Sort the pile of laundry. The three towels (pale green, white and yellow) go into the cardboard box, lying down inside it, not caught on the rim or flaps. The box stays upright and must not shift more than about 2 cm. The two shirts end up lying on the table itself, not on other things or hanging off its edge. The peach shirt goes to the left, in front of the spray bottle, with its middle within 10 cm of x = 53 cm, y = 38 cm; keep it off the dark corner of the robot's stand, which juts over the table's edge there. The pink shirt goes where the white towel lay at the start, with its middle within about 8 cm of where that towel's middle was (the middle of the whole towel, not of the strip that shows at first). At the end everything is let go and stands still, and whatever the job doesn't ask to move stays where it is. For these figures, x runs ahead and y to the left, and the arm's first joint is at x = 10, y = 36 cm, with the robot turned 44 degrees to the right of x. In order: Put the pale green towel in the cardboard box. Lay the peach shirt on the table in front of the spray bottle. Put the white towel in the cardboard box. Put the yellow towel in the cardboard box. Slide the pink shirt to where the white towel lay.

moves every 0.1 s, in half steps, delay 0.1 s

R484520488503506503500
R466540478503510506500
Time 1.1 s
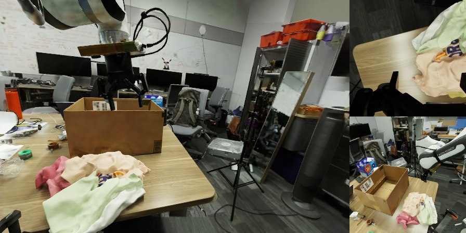C516 R462533363520597490402520497082e433423259

R440570462508520510490
R418592448511526512490
R403608437512530514484
R397614426514534515493
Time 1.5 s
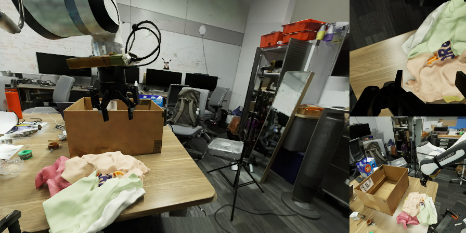C516 R452545358514599490401515507071e433423259

R397614423516536515486
R398612422516536515493
R407602427515534513488
R414592434513532512495
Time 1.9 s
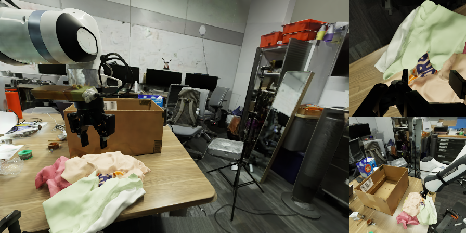C516 R439561349506600494403507522057e432423260

R432574450510526509493
R446558462509522508500
R468536479506516505500
R482518490504510504500
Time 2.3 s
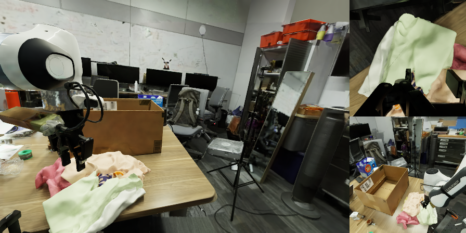C516 R428573341501600499406501534049e431423262

R491506498503506503500
R494500500
R494500500
R494500500
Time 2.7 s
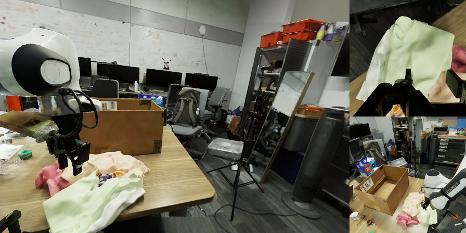C516 R428574340500600499406500535049e431423263

R496500499
R497500497
hold
hold
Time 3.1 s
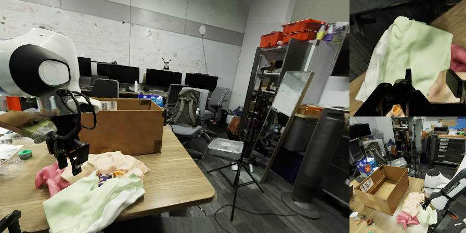C516 R427574340499600500407499536049e431423264

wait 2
R497532500
R494564500500502500500
R491600498
R493626499496502499500
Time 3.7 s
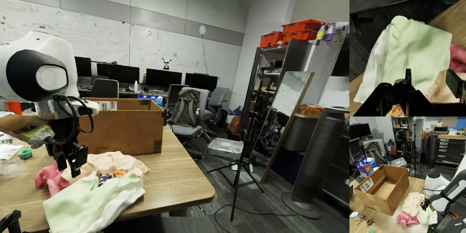C516 R427577340499600502407499537049e432423268

R497630500494502500500
R499626504493502502500
R505614510493502502500
R508604512
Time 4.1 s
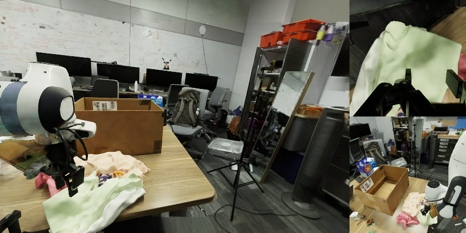C516 R425593339499600502408498539049e434429291

R509576514496498499460
R511552512497496497460
R513530512497496497460
R515516511498498496461
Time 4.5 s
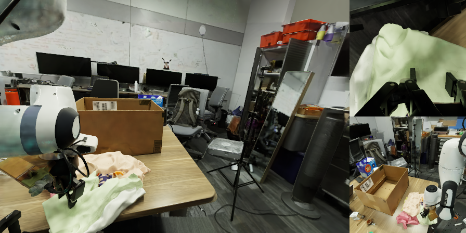C516 R424602339498600500408498539029e432435303

R513510509500498497471
R513508506500498497480
R512508505499498499489
R507508504499498499490
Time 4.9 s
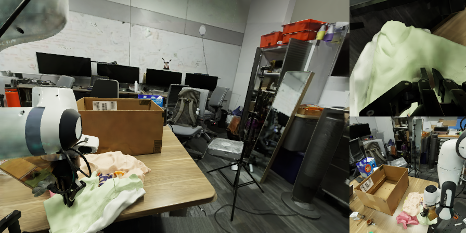C516 R425602340499600501408499539009e432436305

R506506503499498499490
R506504503499500499490
R504502501
hold
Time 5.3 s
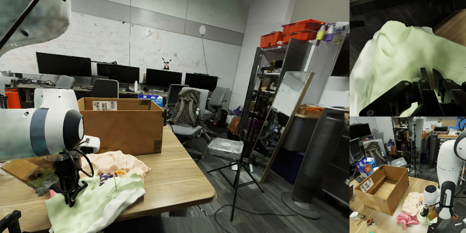C516 R426603341499600500408499538009e432436306

hold
hold
hold
hold
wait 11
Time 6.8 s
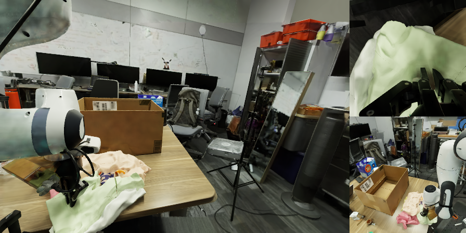C516 R426603341500600500408500538009e433436305

R500468500
R502436504
R503384511
R508336521
R517300526506496500490e449414236
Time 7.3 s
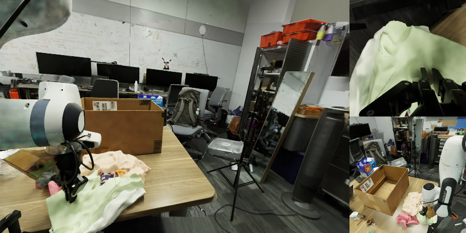C516 R425596343499600497409500541009e434431294

R523278526507494498490e428432215
R524268530508492497490
R525274538511494497490
R527288551510502498490
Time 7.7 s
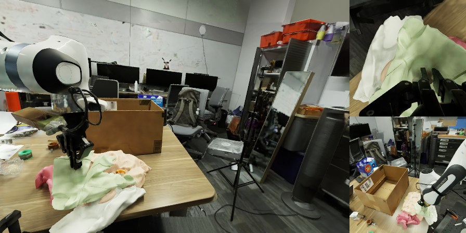C516 R429566348500600496409501541009e429423266

R526302561508508500490
R527316578509514502490
R527324589507518504490
R529332602504520504490
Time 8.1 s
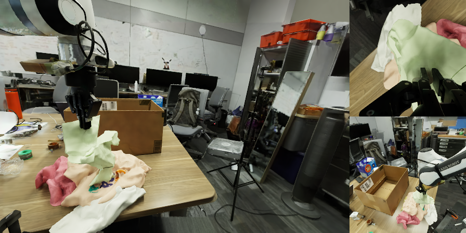C516 R434538357501600498412502547009e425423250

R531338609504522504490
R534342617503522503490
R536348621501522501490
R536350627499522501490
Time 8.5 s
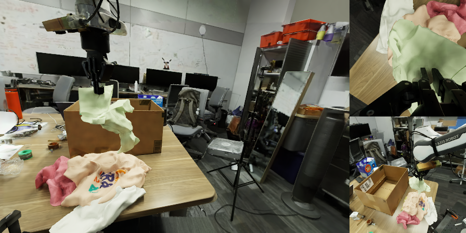C516 R439514371500600500418500557009e426423254

R537352633499520501490
R535362628499520501490
R531372624500518503490
R523398606500514503490
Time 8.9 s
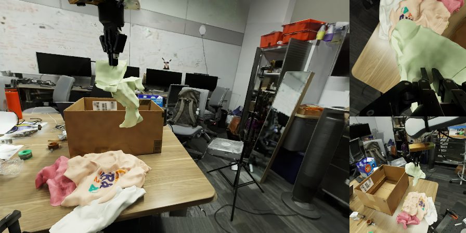C516 R445495383501600500424501565009e429423263

R516420590500510503490
R506452565
R498474547
R493490532
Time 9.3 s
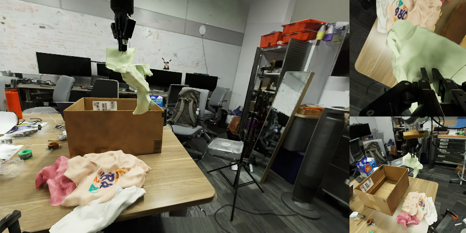C516 R449483393500600499428500570009e434424274

R491494525
R490496520
R490494518
R489496515
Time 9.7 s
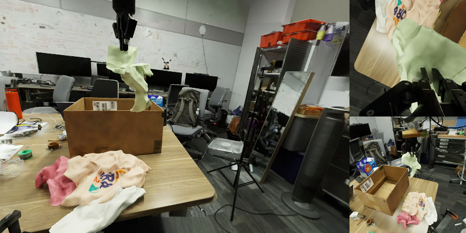C516 R449483395499600499429500570009e435424276

R492498512
R495500509
R499502504
hold
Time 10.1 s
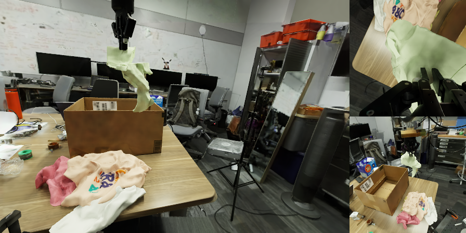C516 R448482396499600500428500569009e435424277

hold
hold
hold
hold
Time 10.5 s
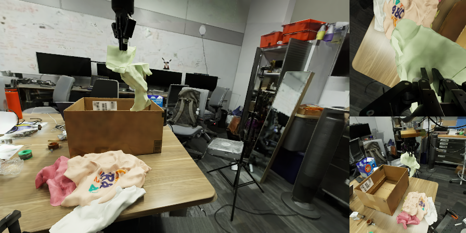C516 R448482396499600499428500569009e435424277

hold
hold
hold
hold
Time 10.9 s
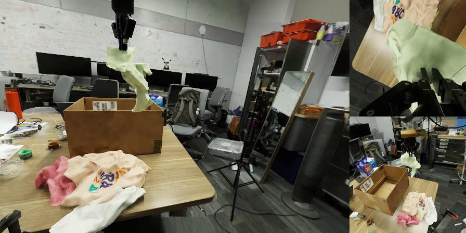C516 R448482396499600499428500569009e435424277

hold
hold
hold
hold
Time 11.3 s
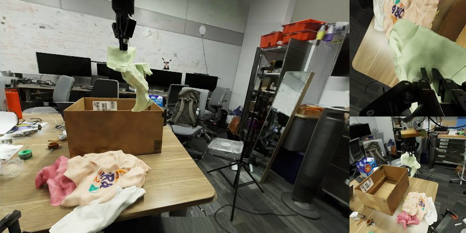C516 R448482396499600500428500569009e435424277

hold
hold
hold
hold
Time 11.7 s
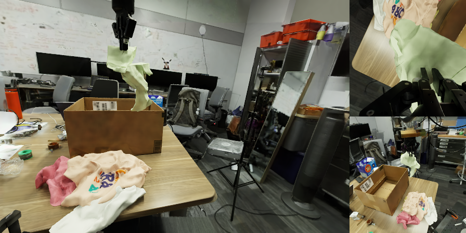C516 R448482397499600500428500569009e435424277

hold
hold
hold
hold
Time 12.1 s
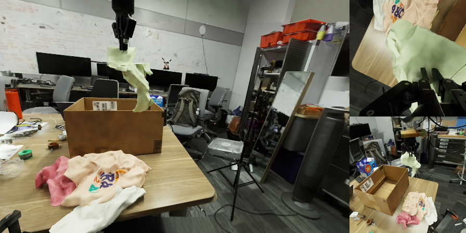C516 R448482397499600500428500569009e435424277

hold
hold
hold
hold
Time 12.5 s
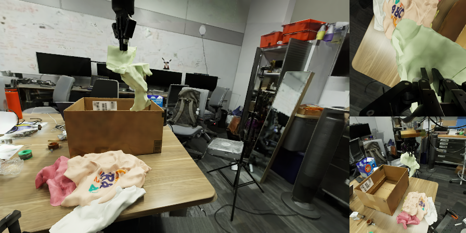C516 R448483397499600500428500569009e435424277

hold
hold
hold
hold
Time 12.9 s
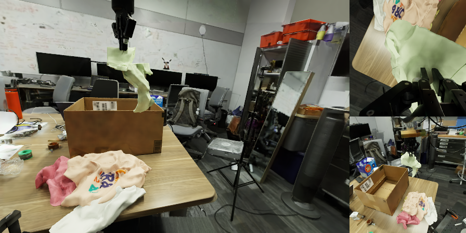C516 R448482396499600500428500569009e435424277

hold
hold
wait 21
R499494531506502500490
R500490562511502499490
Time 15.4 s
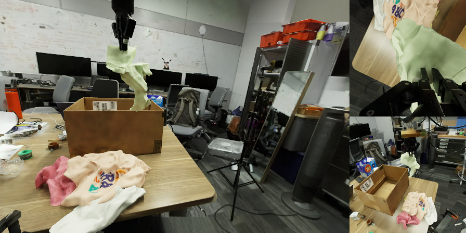C516 R448482396500600500428499569009e435424277

R500484610520504499490
R501480649527508500490
R501478678530510500490
R502478695531512498490
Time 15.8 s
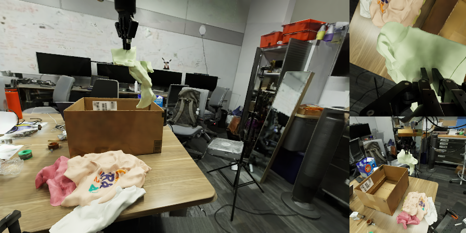C516 R448480409500599512428491569009e436426282

R502486704533512500490
R502494709537514501490
R504522705541516502490
R506546699544516502490
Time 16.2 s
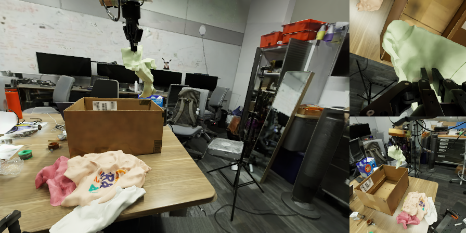C516 R448478440502594534431476568009e440433298

R506588670521514503490
R505620644497510503490
R507646611485508502490
R510664590479508503490
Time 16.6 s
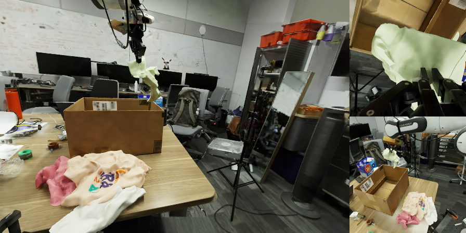C516 R448493460502592540433471568009e443443313

R512676562476508503490
R512680540476508503490
R513678528477508501490
R512678519476506500490
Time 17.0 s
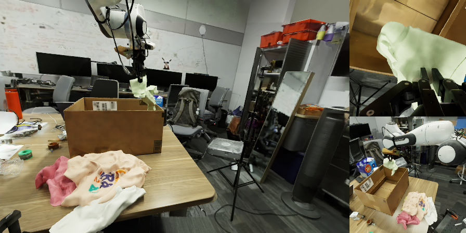C516 R448517466501595531434477571009e444456325

R504674514476506500490
R495672514476506500490
R462646512482506500490
R434624513487506499490
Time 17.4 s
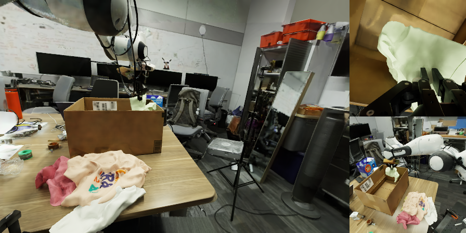C516 R447546468499598519434485573009e442471334

R408600509492506500490
R397586507494508500490
R400586507497508500490
R407594508499508499490
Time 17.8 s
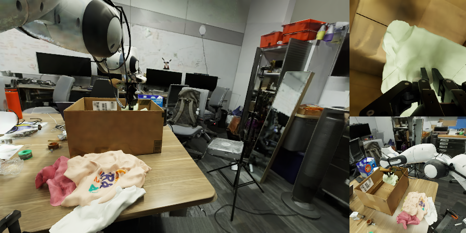C516 R430560468497599516433487573009e437480338

R415606507500508497490
R423614508501508499490
R431620508503508500490
R438624509504508498490
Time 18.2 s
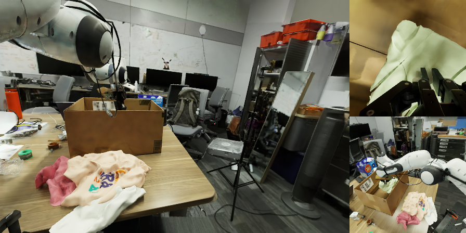C516 R417573467497599515433486573009e432485339

R458608508506508500490
R472594510507508498490
R491560510504508498540
R503532508503508497540
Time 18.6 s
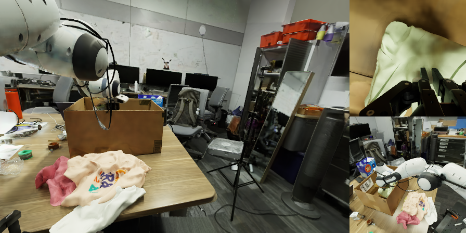C516 R408590467496598518433484573009e428493341

R509512508501508499540
R510506507500508497540
R509506505500508497531
R509510502499508499522
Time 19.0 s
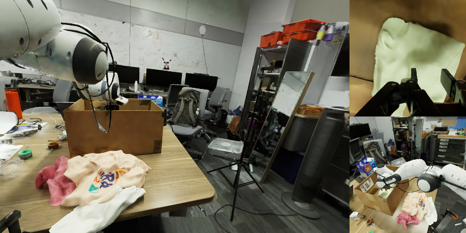C516 R408590468496598519434483573040e428494341

R507512501499506499513
R506512500499504499505
R504508498
hold
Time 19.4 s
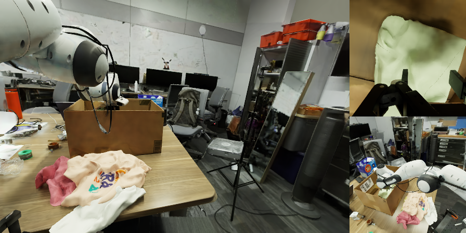C516 R409592469497598520436483575057e428496341

hold
R500496497
R497496497
R497498497
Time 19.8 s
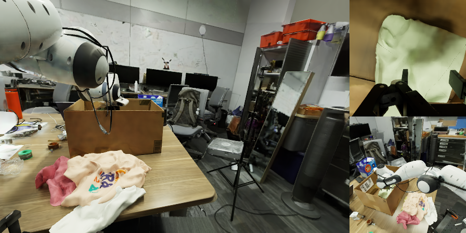C516 R409592469497598519436483575057e428497341

hold
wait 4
R501470493
R501440490497500500500
R500392482496502499500
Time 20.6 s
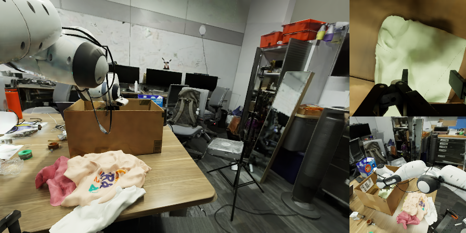C516 R409590469497598520436483575057e428494341

R499356472493502499500
R495330461492502500500
R495320449490500502500
R493324430489500503500
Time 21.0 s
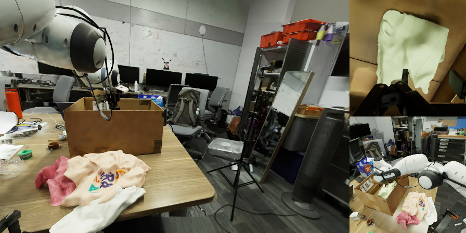C516 R410568469500598519436486576057e428483338

R494332414489500503500
R497350387488500505500
R500366363488500505500
R507394331486502506500
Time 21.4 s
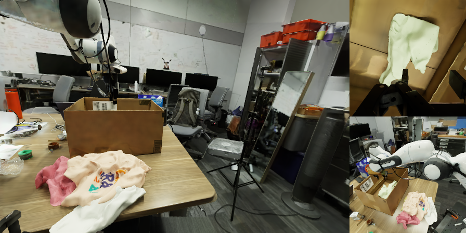C516 R410543460501599515436489576057e429464331

R511418308488502505500
R514448287488502505500
R515470277490500505500
R515492274493500505500
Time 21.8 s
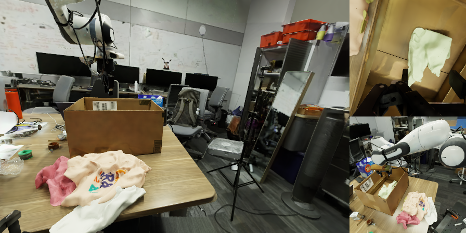C516 R412532441501600509437493577057e432447317

R517508275496500504500
R517530281497500506500
R516546288499498504500
R514572305499498504500
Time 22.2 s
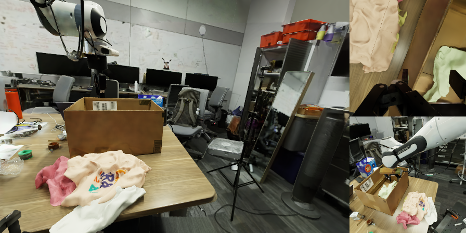C516 R415534409501600503439498579057e432431296

R512594322
R506618352502496504495
R503636377502496504495
R501638409502498504493
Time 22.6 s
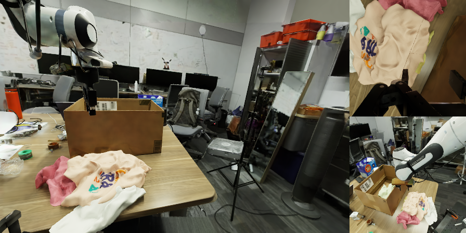C516 R417551387502600500439501579053e432427285

R497636435502498504500
R497612462
R496592480
R496556496
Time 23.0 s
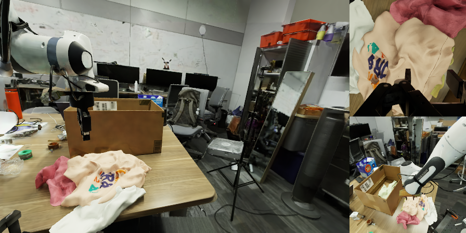C516 R417569377500600498439502579050e432428288

R496528504
R498508509
R499500510
R499498510
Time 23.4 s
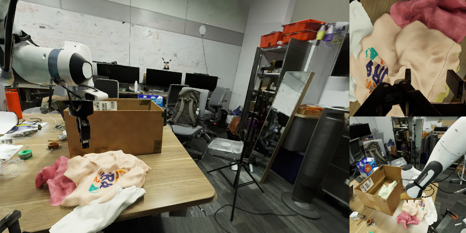C516 R417572377500600498438501579050e433429292

R500500506
hold
hold
hold
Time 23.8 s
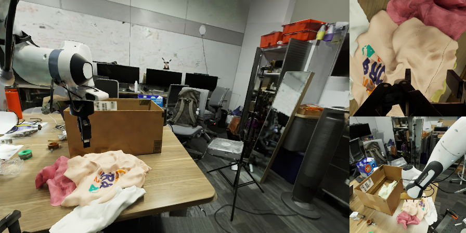C516 R417572378500600500438499579050e433429292

hold
hold
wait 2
R490522493
R478544486
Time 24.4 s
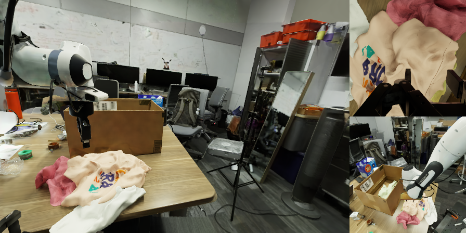C516 R417573378500600501438499579050e433429292

R463576478
R450602471
R453608474496502502500
R462606482
